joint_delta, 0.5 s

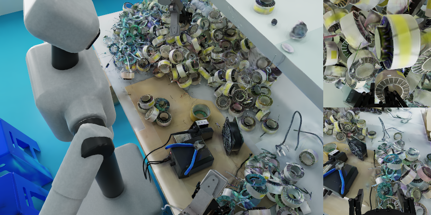R joints -54 31 80 -127 32 42 67, 263 -443 257, 76 30 -58, 37 -93 0, 70. L joints -109 50 127 -73 10 -4 -46, 620 403 173, 52 15 -84, -73 59 -34, 17. Camera 18 -611 1018, 25 54 -80, 91 -41 0

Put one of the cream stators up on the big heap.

L510498502503502504508483
